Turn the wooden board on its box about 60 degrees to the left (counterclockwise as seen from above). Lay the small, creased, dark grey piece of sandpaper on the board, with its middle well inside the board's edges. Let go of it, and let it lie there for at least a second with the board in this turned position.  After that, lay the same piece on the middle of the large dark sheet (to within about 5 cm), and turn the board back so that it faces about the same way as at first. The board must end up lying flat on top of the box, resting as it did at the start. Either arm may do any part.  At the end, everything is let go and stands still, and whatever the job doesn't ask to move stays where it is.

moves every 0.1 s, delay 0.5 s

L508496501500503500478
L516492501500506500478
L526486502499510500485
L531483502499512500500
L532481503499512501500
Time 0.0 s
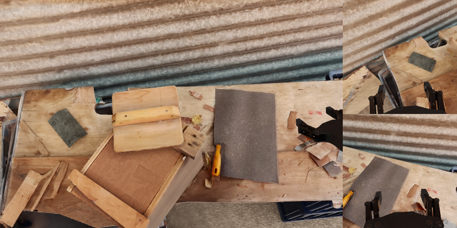C566 R582676328473558577594497535073e631664209 L392677315524558578595501470073e394675197

L519489502500507501500e490482502
L520489502500508501500e490480501
L526489501499510501500
L533484502499512500500
L522489502499508500500
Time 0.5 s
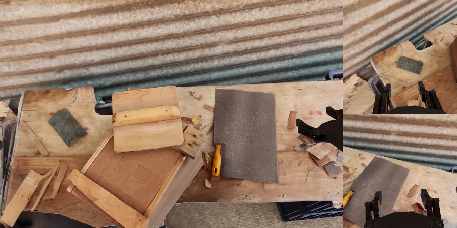C566 R582676328473558577594497535073e631664209 L405671315536559572589500455051e390669199

L522489503500508501500e492478506
L529488503499510501500e492475509
L531487503499511502500
L522490502500508501500
L523490502500508500500
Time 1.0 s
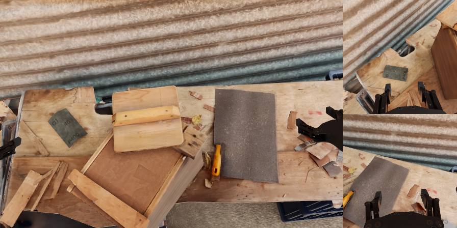C566 R582676328473558577594497535073e631664209 L416665316546560565582500442051e387661203

L530490502500510500500e500491518
L537488503500512500500e501491523
L523492503500507501500
L525493503500507501500
L531494502499509501500
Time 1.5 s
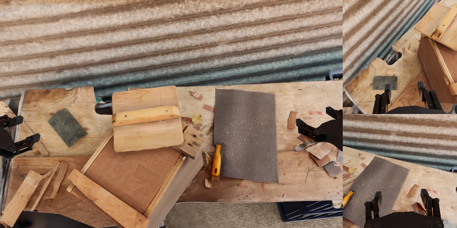C566 R582676328473558577594497535073e631664209 L429660316555561556571500430051e384653209

L539492502499511500500e505492525
L525494503500507500500e502489514
L523496503501507501500
L531497503500508501500
L539496502500510500500
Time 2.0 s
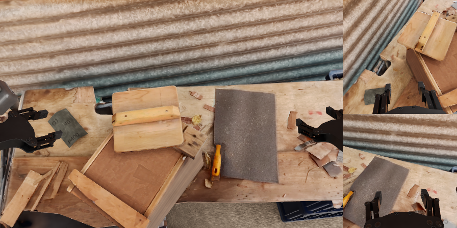C566 R582676328473558577594497535073e631664209 L446657317564563545558500418051e386651219

L526497502500507500500e504490515
L523498502500506500500e503486512
L521498503500506502500
L524498502500507501500
L520498502500505500500
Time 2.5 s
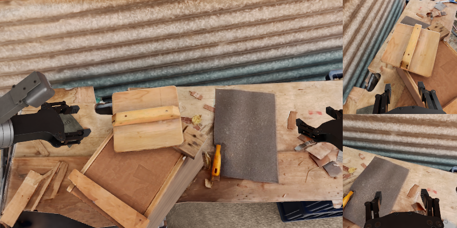C566 R582676328473558577594497535073e631664209 L459655317568563536547500412051e389649228

L515499501500504500500e503490508
L512499501500503500500e501487505
L507499502500502501500
L507499501
L508499501500502500500
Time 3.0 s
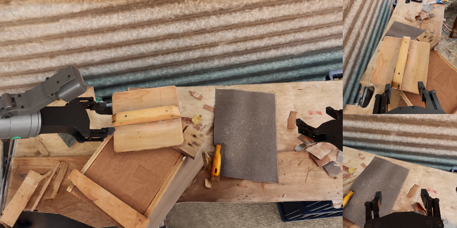C566 R582676328473558577594497535073e631664209 L472654318572564528536500407051e392645236

L507499501500502500500e501491503
L506499501e500489502
L504500501500501501500
L504500501
L503499500
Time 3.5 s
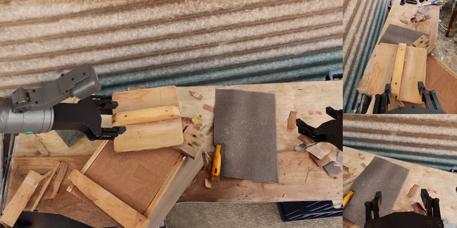C566 R582676328473558577594497535073e631664209 L477654318573564524532500405051e393642239

hold
hold
hold
hold
L505505504500503500500
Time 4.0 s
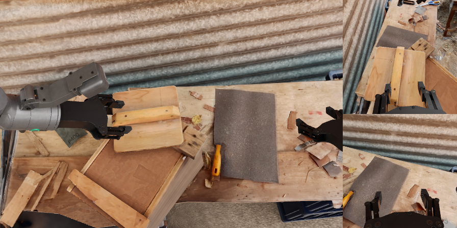C566 R582676328473558577594497535073e631664209 L480653318573564522529500404051e395640241

L509509507500506500500
L515514510500509500500
L517515511500510500500
L516515510500509500500e513492517
L510509507500505500500e507490510
L506508506500503501500
L507507505500503500500
L507508504500503500500
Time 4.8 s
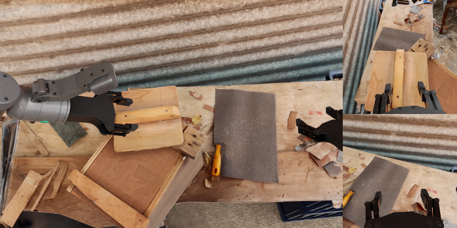C566 R582676328473558577594497535073e631664209 L485658322575564514518500402051e398639245

L505507503
L504505501500502500500e502492502
L503504501e500490501
L502505502
L503505501
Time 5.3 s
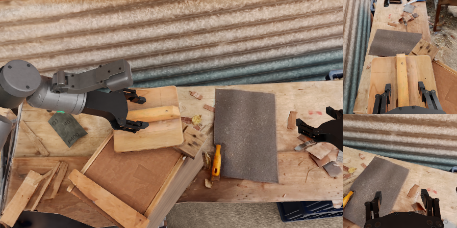C566 R582676328473558577594497535073e631664209 L489662324576564509511500401051e402637250

L504505500
L503504500
L502503500500500500460
L502501500500500500460e500494500
L501500500500500500470e500494500
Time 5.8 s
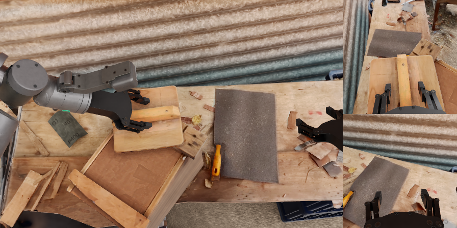C566 R582676328473558577594497535073e631664209 L490664325576564507509500400051e403636251

L499500500500500500489
L499500500500500500491
L500500500500500500491
L500500500500500500491
hold
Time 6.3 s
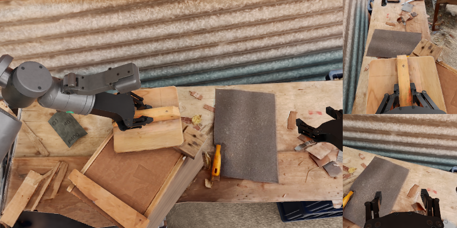C566 R582676328473558577594497535073e631664209 L492666325576565507509500400019e403635251

hold
hold
hold
L500496500500498500490
L500492501500497500490
L501493500500492500490
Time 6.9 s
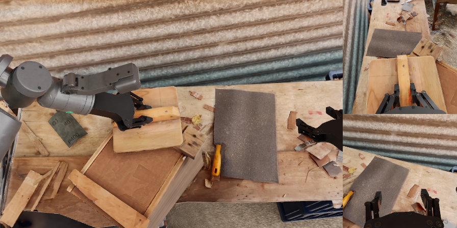C566 R582676328473558577594497535073e631664209 L491666325576565507509500400019e403635251

L501496501501487500490
L500499498500484500490
L500499498500483500490
L501500498500483500490
L501500498500484500490
L501500498500484500490
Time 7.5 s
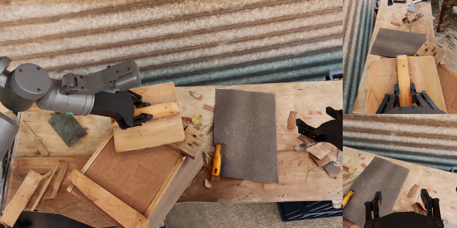C566 R582676328473558577594497535073e631664209 L491664326574565517521500402019e401636249

L501500498500483499490
L502500497500483499490e499509497
L502500498501483500490e499502499
L500500499501483501490
L501500499500484501490
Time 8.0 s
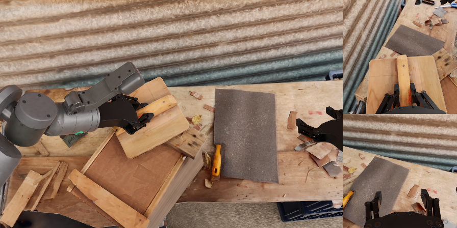C566 R582676328473558577594497535073e631664209 L491664326566565537549500413019e397640244

L502499499501484500490
L502498499501483500490e504491507
L502500498500485500490e505489509
L502499499501487501490
L502502499501492501490
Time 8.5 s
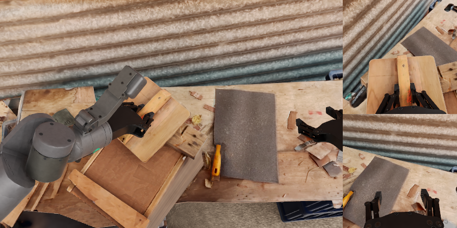C566 R582676328473558577594497535073e631664209 L490664326551565557575500433019e397644244

L503504499500497500490
L501503500
hold
hold
hold
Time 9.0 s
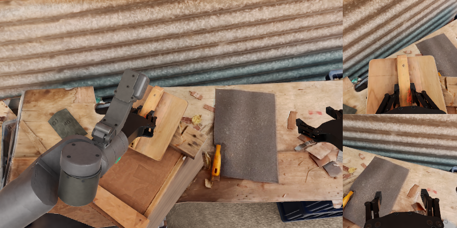C566 R582676328473558577594497535073e631664209 L490664327533564569590500456019e400642247

L501500500500500500524
L501500499500500500524
L501500499500500500519
hold
hold
hold
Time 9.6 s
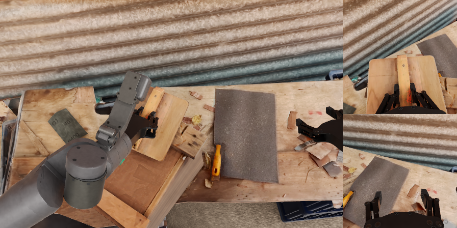C566 R582676328473558577594497535073e631664209 L490665326532564570591500458023e400642248

hold
L499492499
L499484498
L485472503500499501500
L473466507500498501500
L464475514500496501531
L463490516499496501531e489490486
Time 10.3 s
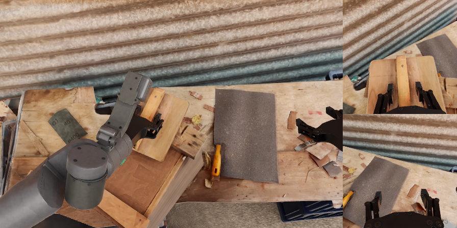C566 R582676328473558577594497535073e631664209 L490665326532565569591499458042e400641248

L464500515498496500521e489493486
L475500510499497501505
L476501510
L471501513499498501500
L463502516498496500500
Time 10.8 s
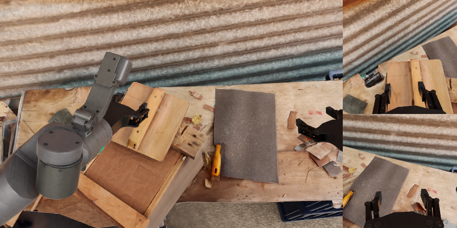C566 R582676328473558577594497535073e631664209 L479654329530566569592500460068e398637245

L478500510
L476502509498497500500e496492494
L471503511498497501500e496491493
L461503515498495502500
L477502509498497501500
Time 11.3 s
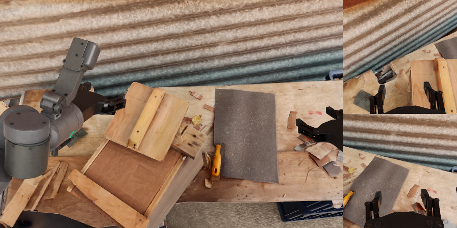C566 R582676328473558577594497535073e631664209 L465655336526568568593501464072e394635241

L478507508497496500500
L473512509496495500500
L466517511496493501500e498493497
L478511506497496501500e498490496
L480515503496494501500
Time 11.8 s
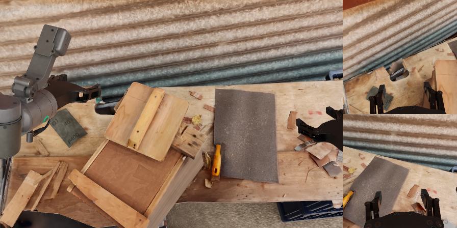C566 R582676328473558577594497535073e631664209 L452656341521571567595501469072e393633239

L479522503495491501500
L476531503493489502500
L482534500493489501500
L487536498493489500500
L490536496493490501500
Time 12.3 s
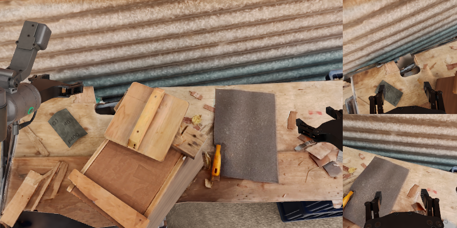C566 R582676328473558577594497535073e631664209 L442662345516574565597500477072e392632238

L492536495493490501500
L495537493493489500500
L495537493492489499500
L496538493492490499500
L495537493493489499500
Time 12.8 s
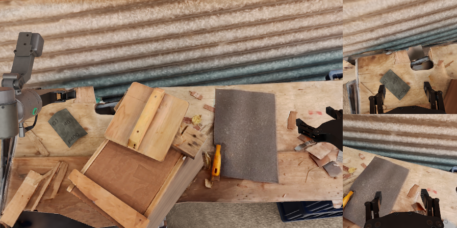C566 R582676328473558577594497535073e631664209 L433679345502582557600500497072e394634240

L496538492493489499500
L496534493494490499500
L497529494495492499500
L497523495496494499500
L497518496496495499500
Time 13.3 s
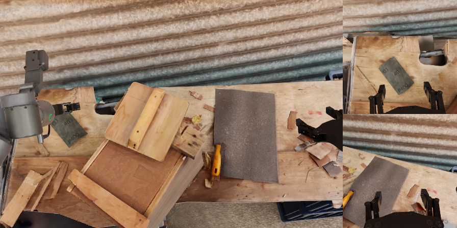C566 R582676328473558577594497535073e631664209 L430697342493589546599500517072e397638244

L497514497497496499500
L498511498498497500500
L498510498498497500500
L499508499e502509501
L498507499499498500500e502510500
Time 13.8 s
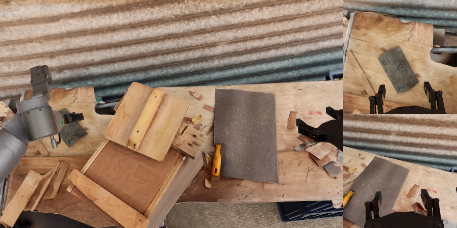C566 R582676328473558577594497535073e631664209 L429709340489592537596500529072e399641246

L500507498499498499500
L499506499499498499500
L499506499499498499500
L499504500
hold
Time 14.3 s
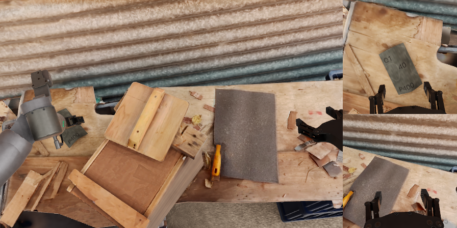C566 R582676328473558577594497535073e631664209 L428714339488593534594500534072e400644247

hold
hold
hold
L499502502500497500500
L498503503500495500500
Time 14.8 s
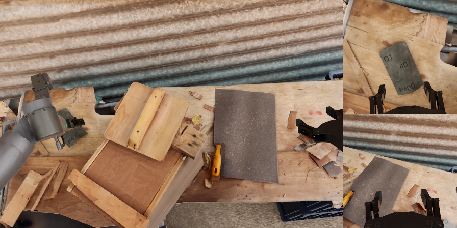C566 R582676328473558577594497535073e631664209 L428717338488594532593500536072e401646248

L497507506500491500500
L495511509500487500500
L495513510499485500500
L495512509499487501500e516515511
L496508507500491501500e512514507
L499509503500495499500
L497508502500497500500
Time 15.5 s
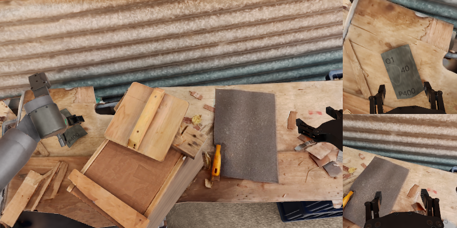C566 R582676328473558577594497535073e631664209 L427719341484594531588499548072e404647250

L497507503
L498506503500498500500
L498505502e505509501
L499506501e504511500
L501507499
